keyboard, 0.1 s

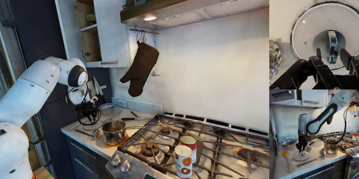R -420 509 1059, 4 99 15, -98 1 18, 40. Camera 573, -2 25 97, 100 9 0

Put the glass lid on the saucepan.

-
